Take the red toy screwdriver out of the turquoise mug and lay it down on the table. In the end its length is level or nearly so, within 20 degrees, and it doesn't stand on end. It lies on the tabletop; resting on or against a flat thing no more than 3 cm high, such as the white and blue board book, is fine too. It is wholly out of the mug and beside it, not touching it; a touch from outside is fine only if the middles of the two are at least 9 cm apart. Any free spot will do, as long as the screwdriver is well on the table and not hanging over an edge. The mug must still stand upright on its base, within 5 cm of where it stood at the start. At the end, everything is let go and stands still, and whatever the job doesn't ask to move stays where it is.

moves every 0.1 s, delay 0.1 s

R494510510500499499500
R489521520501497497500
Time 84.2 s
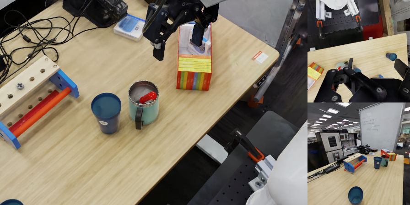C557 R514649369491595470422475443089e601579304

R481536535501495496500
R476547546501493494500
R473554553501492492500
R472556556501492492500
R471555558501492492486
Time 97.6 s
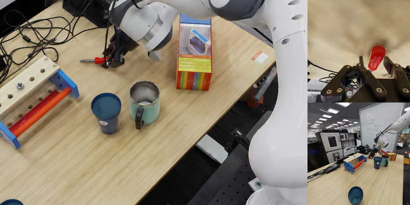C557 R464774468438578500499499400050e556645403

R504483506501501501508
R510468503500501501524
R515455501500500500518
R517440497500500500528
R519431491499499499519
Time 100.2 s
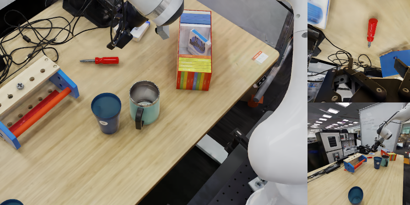C557 R469748468437578500499499400088e563623399

R499501504
R499501504
R498501503
R498502502
R498502501
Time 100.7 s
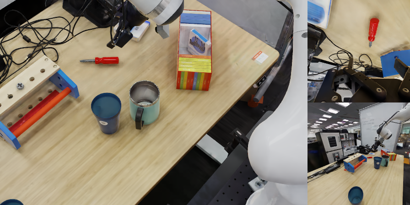C557 R469747469437578500499500400088e563623399

R499502500
hold
hold
hold
hold
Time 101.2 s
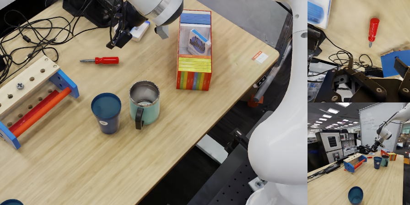C557 R469748469437577500499499400088e563624399

hold
hold
hold
hold
hold
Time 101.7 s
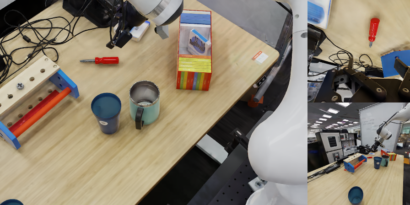C557 R469748469437577500499499400088e563624399

hold
hold
hold
hold
hold
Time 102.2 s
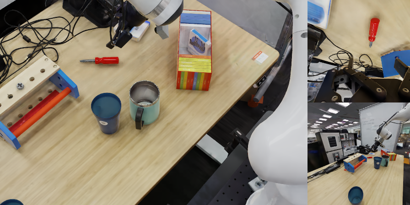C557 R469748469437577500499499400088e563624399

done
